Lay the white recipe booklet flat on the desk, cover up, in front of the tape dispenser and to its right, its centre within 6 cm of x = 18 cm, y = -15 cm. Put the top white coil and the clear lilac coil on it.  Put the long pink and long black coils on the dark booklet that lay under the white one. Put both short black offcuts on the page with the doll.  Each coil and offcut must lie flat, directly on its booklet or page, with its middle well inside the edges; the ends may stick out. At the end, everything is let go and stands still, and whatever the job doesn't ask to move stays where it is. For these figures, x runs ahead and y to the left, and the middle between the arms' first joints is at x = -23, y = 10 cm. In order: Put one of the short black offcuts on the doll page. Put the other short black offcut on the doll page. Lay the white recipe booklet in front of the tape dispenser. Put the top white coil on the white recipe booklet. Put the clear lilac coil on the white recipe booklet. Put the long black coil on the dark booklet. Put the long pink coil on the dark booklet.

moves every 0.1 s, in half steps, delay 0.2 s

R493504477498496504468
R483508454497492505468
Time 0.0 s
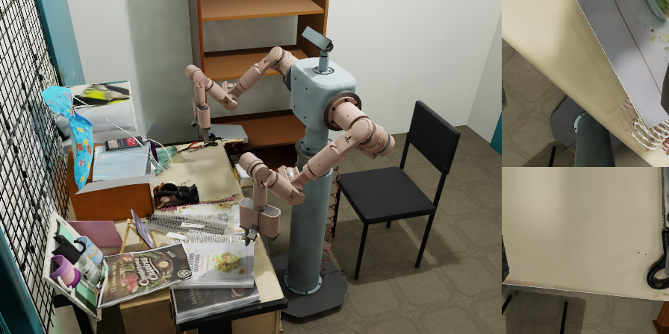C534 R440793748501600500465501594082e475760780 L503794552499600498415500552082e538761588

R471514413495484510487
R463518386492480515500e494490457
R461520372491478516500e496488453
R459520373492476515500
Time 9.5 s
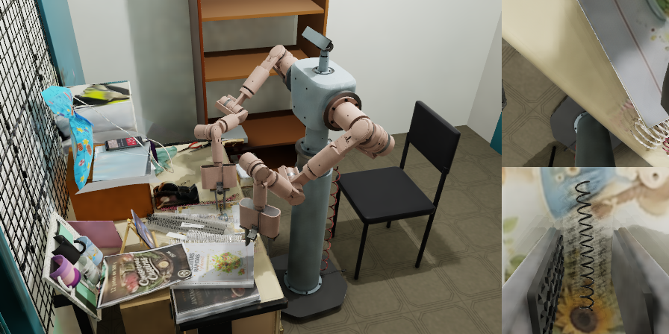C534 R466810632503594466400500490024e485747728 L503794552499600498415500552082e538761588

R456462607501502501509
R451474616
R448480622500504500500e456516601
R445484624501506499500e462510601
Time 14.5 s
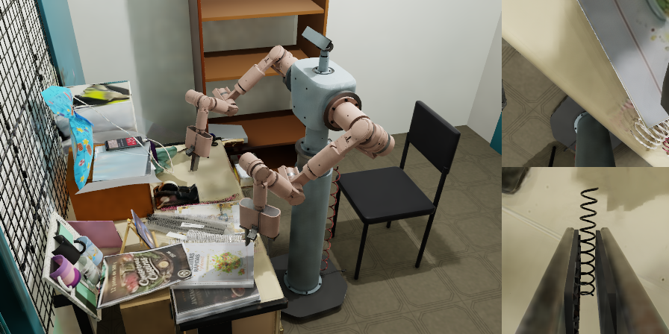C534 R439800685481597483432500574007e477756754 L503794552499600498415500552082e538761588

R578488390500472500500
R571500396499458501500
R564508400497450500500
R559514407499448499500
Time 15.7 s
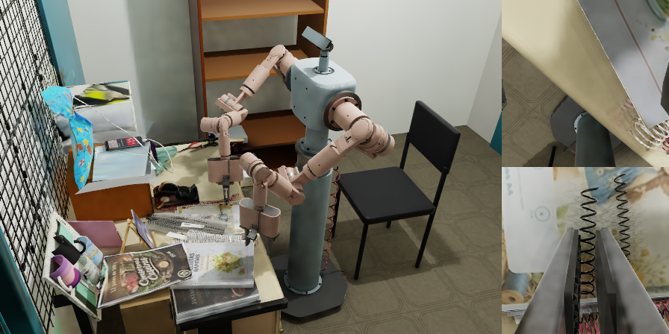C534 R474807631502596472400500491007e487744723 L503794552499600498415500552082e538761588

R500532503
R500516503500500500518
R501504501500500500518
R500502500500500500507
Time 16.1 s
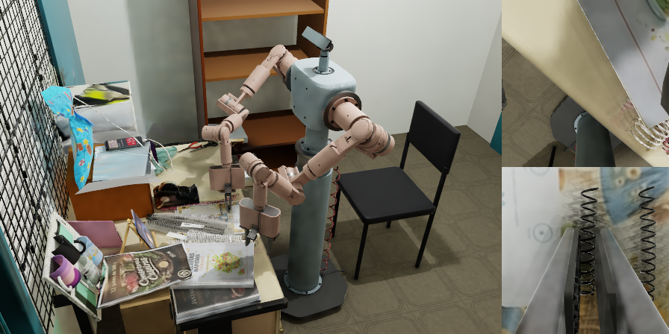C534 R474813632502596473400500492016e488744722 L503794552499600498415500552082e538761588

hold
hold
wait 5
R500474500 L502500496505500509463
R500450500 L502500490512502516463
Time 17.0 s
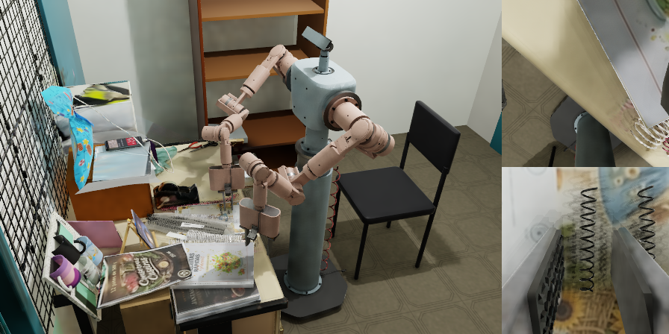C534 R474813632502596472400500492024e487744722 L503794552499600498415500552082e539761587

R485442540503506500536 L505500482520504528484
R469440579504514499536 L510500475528504537500
R455462612506518497513 L512500471530502543500
R449480626507520499500 L510500469531502544500
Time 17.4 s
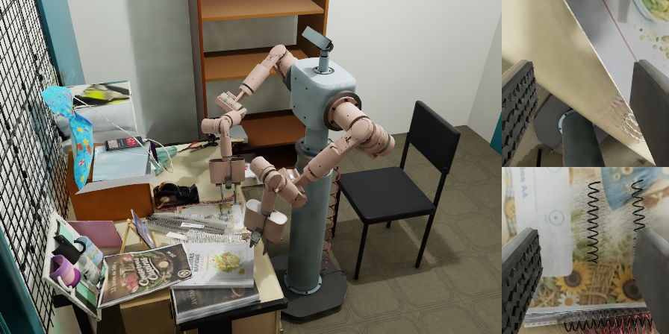C534 R471802642502597474400501497059e482745730 L504795549477596516420472554047e542763583

R447488633509522498500e454518595 L513500472531500544500
R449490632509522498500e458512594 L514500477530496546500
R447488633507522499500 L517506492529490547500
R449488632507522499500 L521510505526486547500e519516512
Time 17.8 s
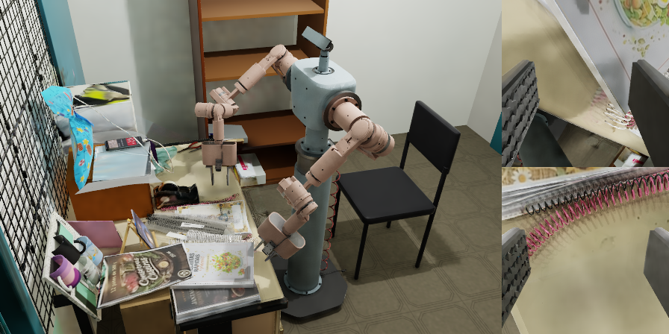C534 R462798665500598479401502511059e474747745 L506795545451580534434440545047e546765578

R448488634509522498500 L527516524523478544500e516520542
R450488630509522498500 L526518538520470541500
R450488630509522498500 L528524550516466539500
R450488633509522498500 L526526560518462538500e471482566
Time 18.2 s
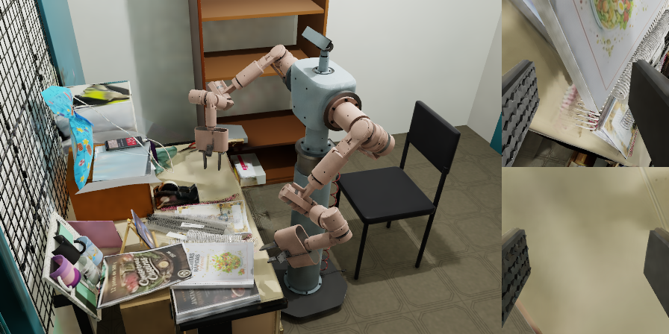C534 R452795692498599484404503527059e469748764 L510797548423554535453416526046e548767582

R450486630507522499500 L518524562518458535500
R450486633507522499500 L514526560512458535500
R450486633509522498500 L507530558509456535500
R450486633509522498500 L501532558508454533500
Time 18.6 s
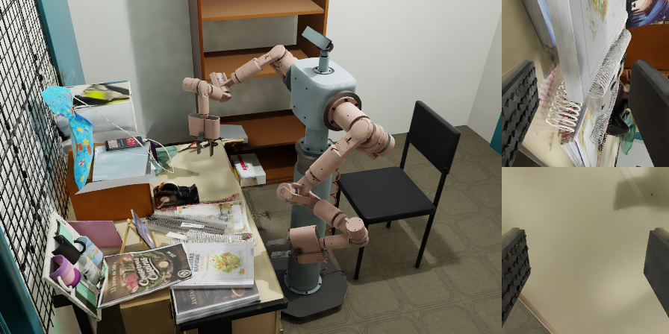C534 R442793718498599490409502541059e466746782 L514802560405527513474404508046e546766598

R450486633509524498500 L493532555507456529500e485476559
R451486635509524498500e510480577 L486530550504458526500e481474539
R454486629506522497500e512480570 L481518533505468520500
R456488625506522497500 L488514519502476514500
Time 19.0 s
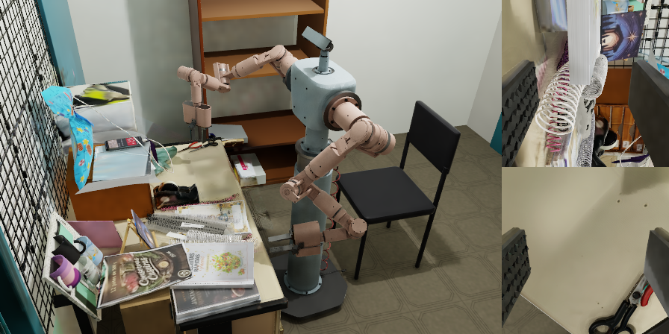C534 R432789745498600496417501555059e467741799 L513809571402506483493400501046e546764612

R466490597506518497500 L492508512500488506500
R476492567504512499500 L498504504e486498467
R488496532503506500500 Le487500461
R497498511 L500498492
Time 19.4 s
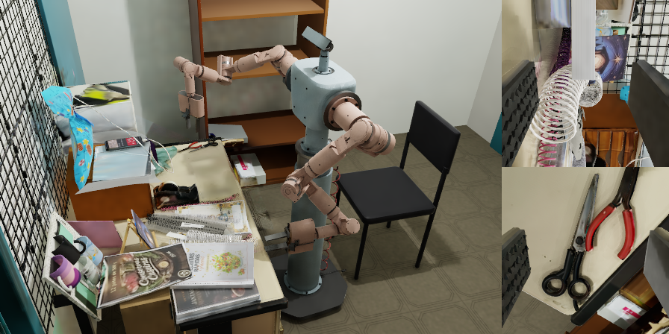C534 R426788765500600500424500565059e468738809 L511811575404501473499400500046e544762615

hold
hold
hold
hold
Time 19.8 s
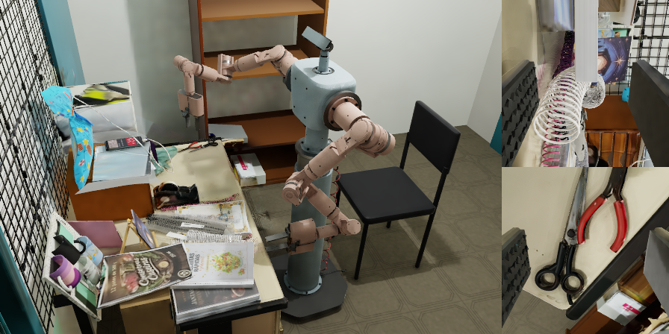C534 R425788766500600500424500565059e469737810 L511810573404501472499400500046e543762611

L480498496501500501487
L459496491501500501487
L444496486500500500494
L434496484e463468461
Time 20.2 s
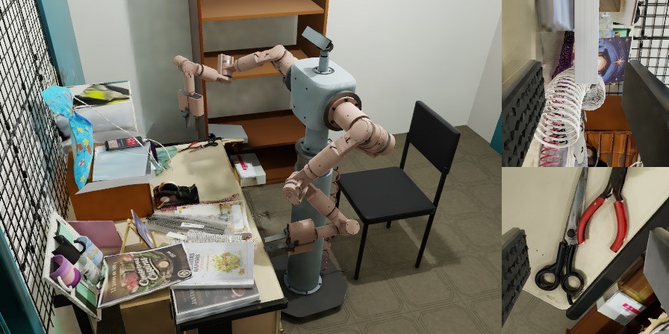C534 R425788766500600500424500565059e469737810 L508810572404501472499400499036e541760610

L445496487e466474453
L460494482
L472498487
L478498493e487490471
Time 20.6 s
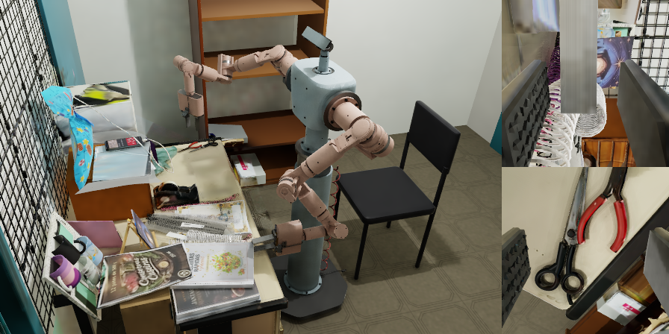C534 R425788766500600500424500565059e469737810 L496810570404500473500400499035e535755605

L487500498500500500466e490494471
L495498494501500501466
L499498499501500501484
L501500499500500500484
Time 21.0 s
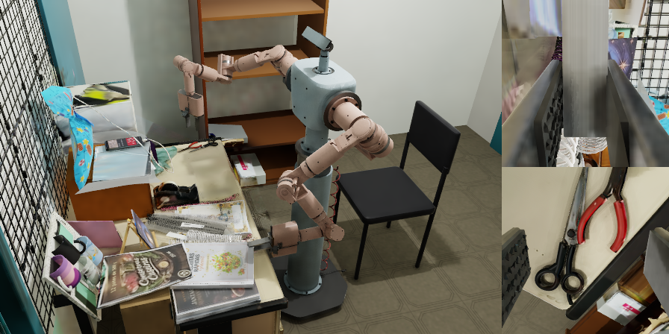C534 R425788766500600500424500565059e469737810 L494810570404501473499400500018e534753602

L501500499500500500484
L500482500
L500464500
L499450499
L497442500e473464470
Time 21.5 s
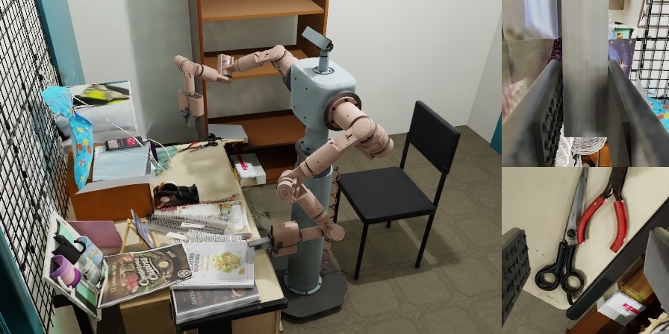C534 R425788766500600500424500565059e469737810 L495807569404502472498400497018e531751600

L496446501e475466463
L497452497
L499472496
L497488500
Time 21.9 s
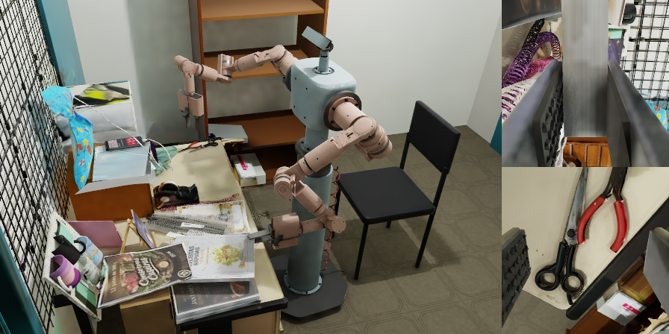C534 R425788766500600500424500565059e469737810 L494797570404502473499400497018e528746597

L499496501
L499496501
hold
hold
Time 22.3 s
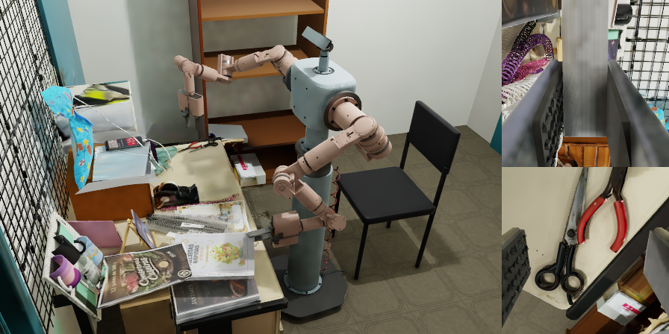C534 R425788766500600500424500565059e469737810 L494797570404502473499400497018e527745597

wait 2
L513498523500508500490
L524498548500516500490
L531494585500532500490
L532490614500544500490
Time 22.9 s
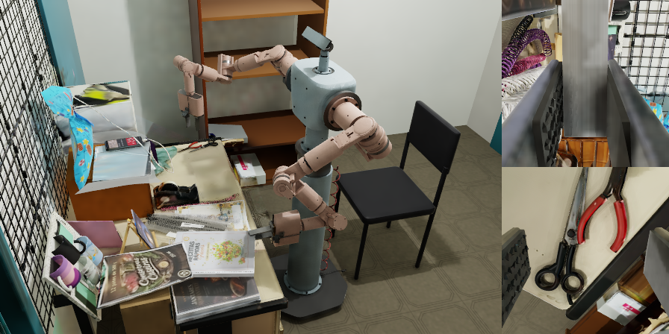C534 R425788766500600500424500565059e469737810 L497796573403501477499400499018e528746598

Re500500500 L520494576500528500490e513516521
L495486569500532500490e499492523
Re500500500 L489486545500526500490e499490525
L482478564500536500490
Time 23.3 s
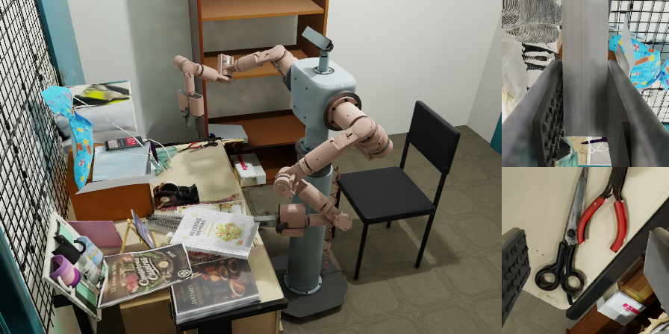C534 R425788766500600500424500565059e469737810 L499793592400501505499400499018e530748604

L457466581500550500490
L435452590500558500490
L432452601499556501490e462420515
L438458617499554501490e458406495
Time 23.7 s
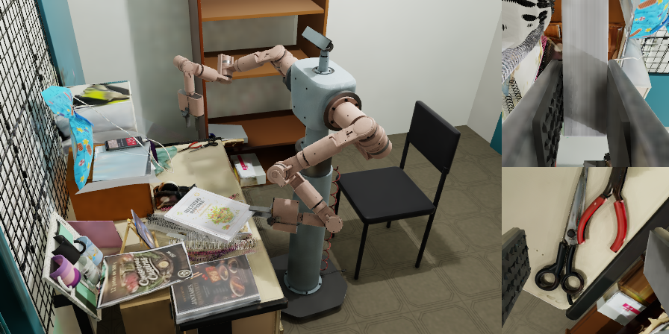C534 R425788766500600500424500565059e469737810 L490787608408502539498400499018e527739609

L463472627501542501490
L486488631501528501490
L503502639504518499490
L515508637504510499490e489468499
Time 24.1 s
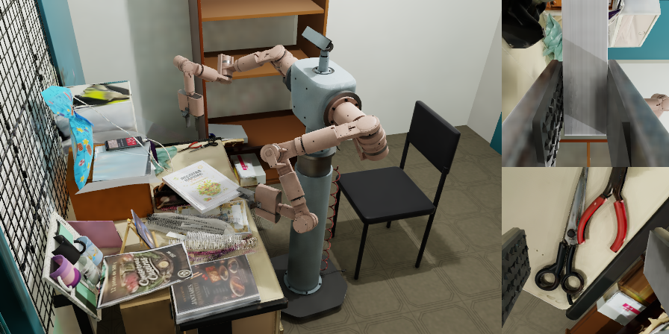C534 R425788766500600500424500565059e469737810 L484783635422501562499400501018e521726610

L521512637503508497490e493484498
L522512636503508497490
L522518636504508499490
L525524636504506499490e506530500
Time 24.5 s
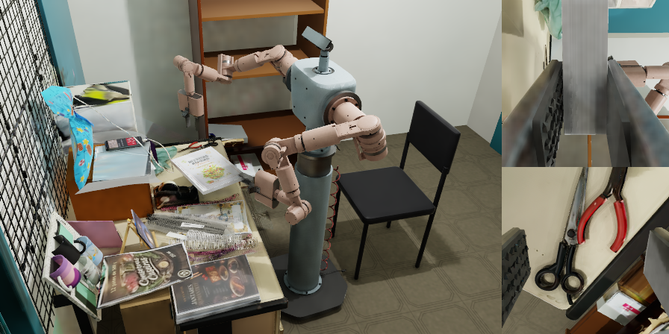C534 R425788766500600500424500565059e469737810 L488786663425501567500400501018e521724611

L522558617503506497490e517562501
L514588597503504497490
L509608570
L507614547e551608494
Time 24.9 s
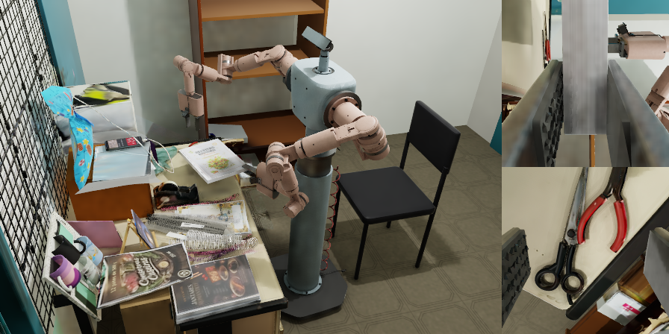C534 R425788766500600500424500565059e469737810 L491797683428501569500400501018e524733612

L510586529e541584480
L506560516
L504536507
L504524504
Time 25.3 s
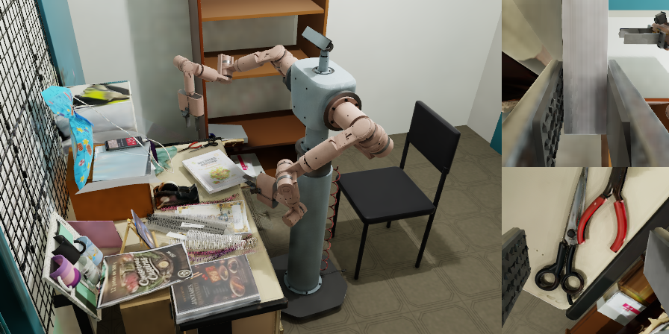C534 R425788766500600500424500565059e469737810 L491815690428501569499400500018e532749612

L504512502500500500523e507518481
L503504503500500500523e501510480
L500502500503500497512
L503504500
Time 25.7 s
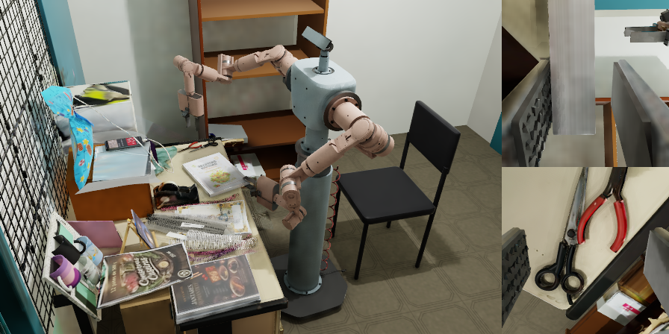C534 R425788766500600500424500565059e469737810 L491816691428499569502400500039e534753610

L504504502
L503502503
hold
hold
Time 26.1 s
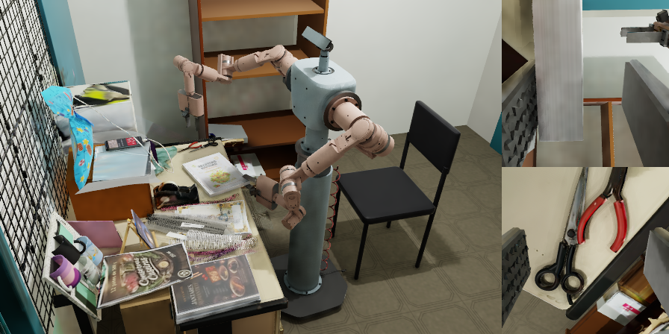C534 R425788766500600500424500565059e469737810 L491816691428499569501400500039e534753610

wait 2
L518500484
L536500465
L544488447
L548476436
